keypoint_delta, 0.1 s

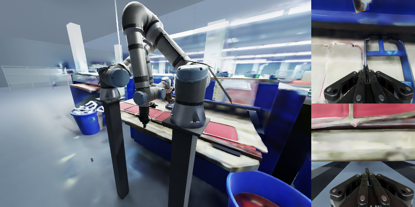R -82 409 717, 0 100 0, 80 0 -61, 1. L 163 371 1175, 22 91 35, 84 0 -54, 5. Camera 488, 0 30 95, 100 0 0

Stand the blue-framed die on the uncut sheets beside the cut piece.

R500500500503500497496500503 L511513494495500502503500497
